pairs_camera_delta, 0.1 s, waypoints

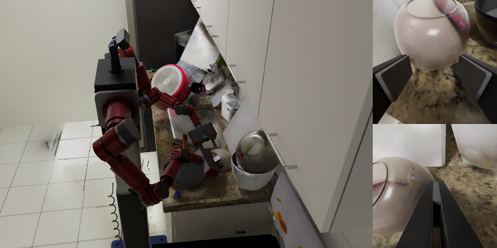R 183 226 1901, 70 27 66, 34 68 -65, 0. L 140 149 2044, 43 86 -28, -90 39 -19, 60. Camera 1459, 0 -83 -56

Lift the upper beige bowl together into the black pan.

R: position x=+2 y=-1 z=+2 rotation rx=+0.1 ry=-0.7 rz=+0.2 | L: position x=+1 y=+2 z=-2 grip=+1
